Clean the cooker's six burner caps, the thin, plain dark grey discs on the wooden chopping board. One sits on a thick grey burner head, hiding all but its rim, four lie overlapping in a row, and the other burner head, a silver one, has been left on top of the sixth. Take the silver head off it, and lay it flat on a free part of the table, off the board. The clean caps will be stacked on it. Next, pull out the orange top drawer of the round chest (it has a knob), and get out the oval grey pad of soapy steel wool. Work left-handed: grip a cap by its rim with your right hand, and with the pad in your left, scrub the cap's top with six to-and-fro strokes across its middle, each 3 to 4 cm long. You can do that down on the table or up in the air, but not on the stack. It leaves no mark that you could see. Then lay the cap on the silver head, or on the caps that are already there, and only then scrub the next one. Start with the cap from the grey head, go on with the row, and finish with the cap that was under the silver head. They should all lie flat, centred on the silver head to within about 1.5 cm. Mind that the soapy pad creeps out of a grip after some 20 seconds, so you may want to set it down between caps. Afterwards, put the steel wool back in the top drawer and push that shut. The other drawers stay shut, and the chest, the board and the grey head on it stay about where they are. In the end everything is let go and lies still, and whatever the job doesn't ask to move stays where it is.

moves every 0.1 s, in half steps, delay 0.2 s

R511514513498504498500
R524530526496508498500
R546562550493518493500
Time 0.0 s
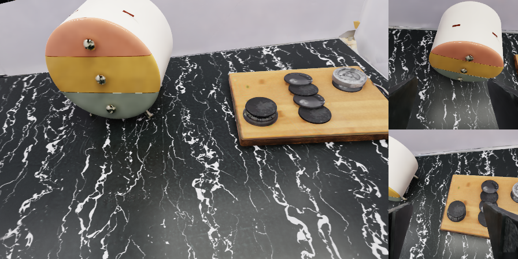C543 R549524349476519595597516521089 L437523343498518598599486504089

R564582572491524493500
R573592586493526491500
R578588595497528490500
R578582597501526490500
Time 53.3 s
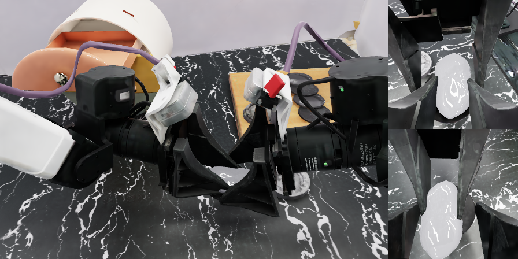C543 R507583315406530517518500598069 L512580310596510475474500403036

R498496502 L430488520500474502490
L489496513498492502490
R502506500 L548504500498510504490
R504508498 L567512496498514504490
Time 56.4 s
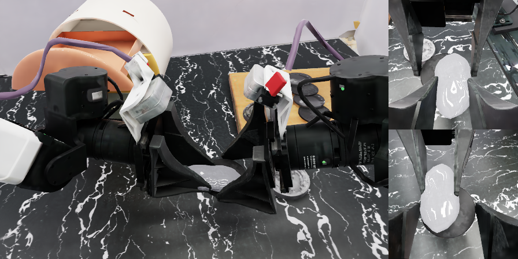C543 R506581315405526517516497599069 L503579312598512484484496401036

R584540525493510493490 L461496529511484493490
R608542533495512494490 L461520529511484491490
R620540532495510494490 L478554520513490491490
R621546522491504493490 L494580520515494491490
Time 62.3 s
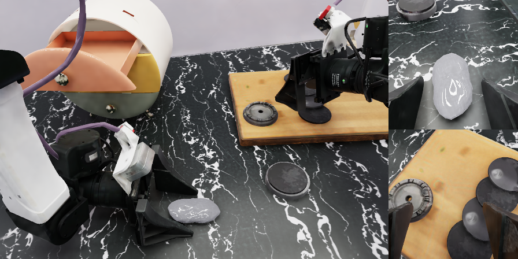C543 R552589380453537580586501550088 L496604313599509490490498401074

R571536606493578493500
R556556555492556495500
R540566523494538496500
R528554504498526496500
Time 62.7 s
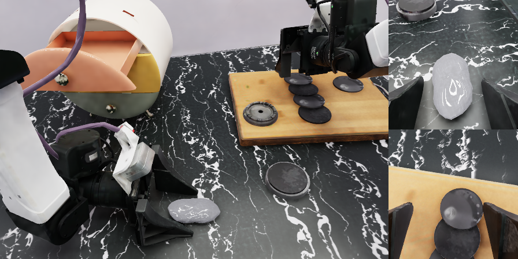C543 R560590403485539591599499517088 L496604313599509490490498401074

R520536504504518496500
R514516505506514497500
R512508503508512499500
R512504501506512499500
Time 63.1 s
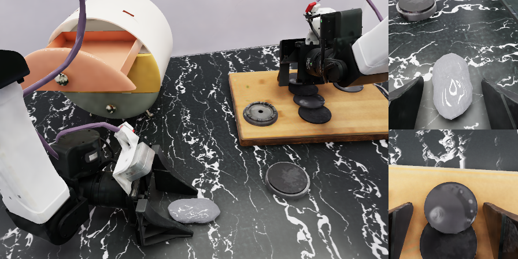C543 R563598404493543590600498508088 L496604313599509490490498401074

R510504501506512499500
R510508499504512498500
R510508499502510496500
R510510497502510498500
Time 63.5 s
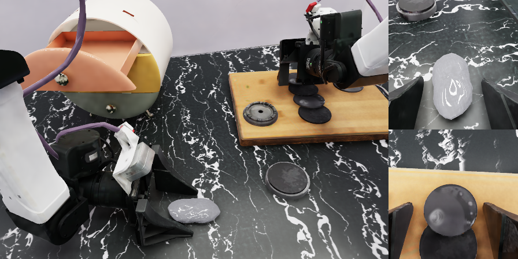C543 R563598404494541591600499507088 L496604313599509490490498401074

R508506499502506498500
R506500501
hold
hold
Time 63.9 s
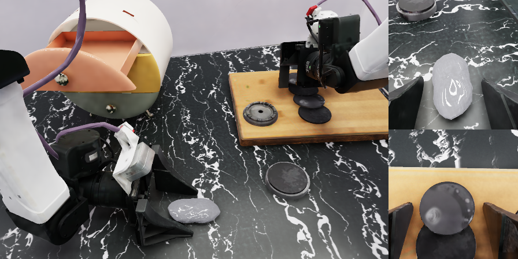C543 R564599404498541591600497504088 L496604313599509490490498401074

hold
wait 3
L500498502500496500500
hold
hold
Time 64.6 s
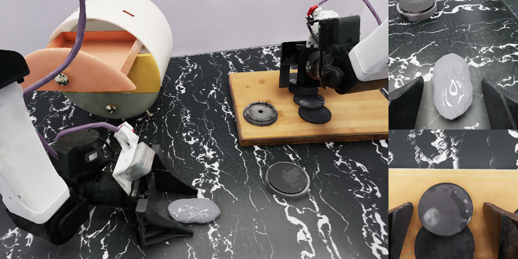C543 R565599404499540592600497503088 L496604313599509490490498400074

hold
hold
hold
hold
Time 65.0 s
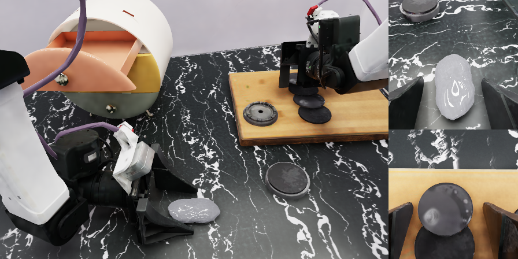C543 R565599404499540592600497503088 L496603313599509492492499400074

hold
hold
hold
R500500500500500500467
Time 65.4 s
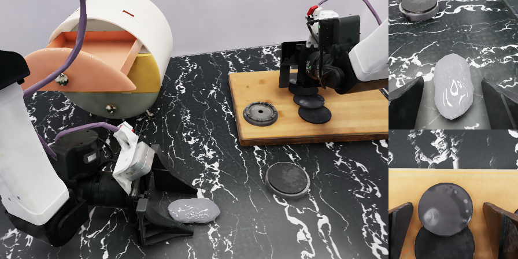C543 R565599404499540592600497503088 L496604313599509492492498400074

R500500500500500500467
R500500500500500500475
R500500500500500500487
R500500500500500500487
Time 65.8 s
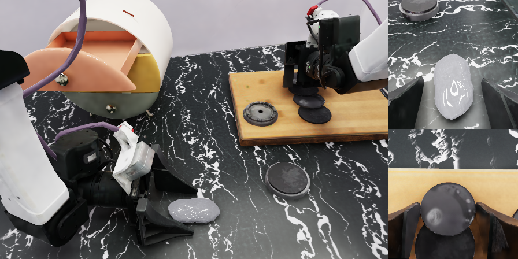C543 R565599404498540592600497503069 L496604313599509492492498400074

R500500500500502500487
R500474500
R500450500
R488424477500490500490
R476398456502482500490
R449400415508460503490 L500500500500500500460
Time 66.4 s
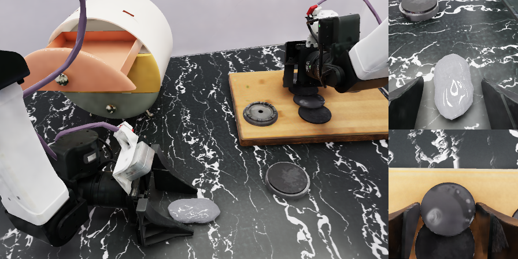C543 R565599404499542591600497503069 L496604313599509492492498400074

R428424378510444505490 L500500500500500500460
R410464348508428503490 L500500500500500500460
R399484341508422503490 L500500500500500500487
R393476344514418505490 L500500500500500500488
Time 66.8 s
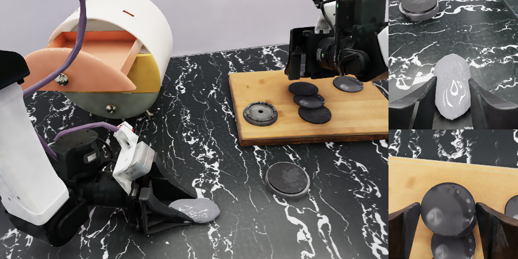C543 R560587391484541590598500517069 L496603313599509492492498400037

R392462348519416508490 L500500500500500500488
R392454350523416510490 L500500500500500500489
R394456347523416510490
R395464341521416508490 L502474500
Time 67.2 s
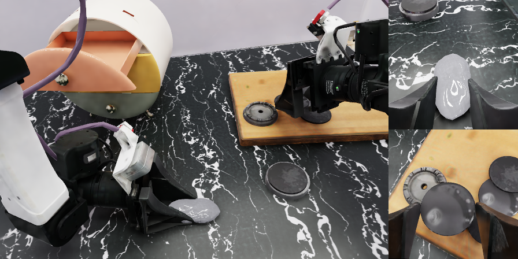C543 R546588366453542578586503550069 L496603313599509492492498400037

R397472335517414507490 L504446500
R400480331513416507490 L508406501
R406492326510416505490 L510382501
R406500332506422504490 L508380497488500505490
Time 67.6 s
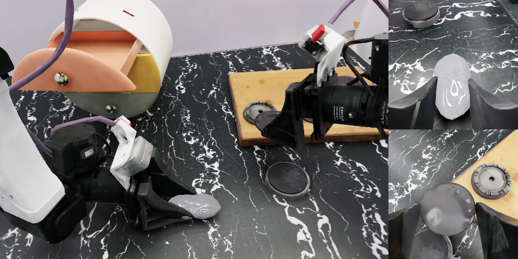C543 R531583344425533557561501579069 L496598313599508492492501400037

R407502342504428502490 L510386499481498506490
R415506392502448502490 L528414506479504510490
R425508439502468500490 L543442510479508514490
R456508480502488500490 L539504509477510516490
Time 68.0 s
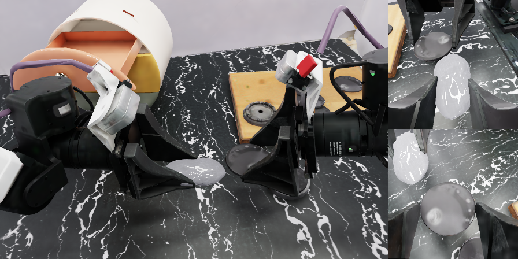C543 R515581320408529526526499596069 L498575313599505491491508401036

R474496504 L528550506479506514490
R487478517509504507490 L509580507485502511490
R491474517509504507490 L505588508489500509490
R491476515507502507490 L503560506
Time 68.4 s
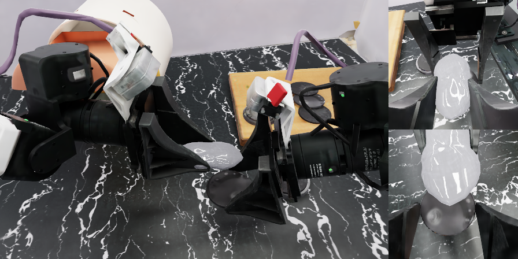C543 R509585313406532514516501599069 L503571313599508486486501401036

R491478513505502506490 L501536506
R493480511505502506490 L501516506
R496488506 L501514506
R500496502 L502516504
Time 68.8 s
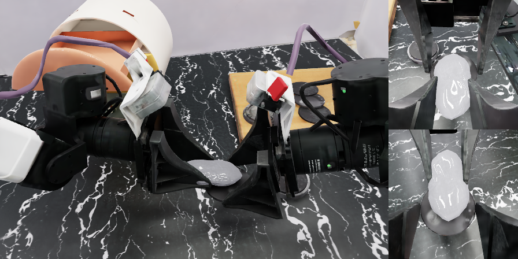C543 R508583314406530516516499599069 L504578313598511486486496401036

L502518504
L502516504
R500504498 L500512502
R500502496 L500510500
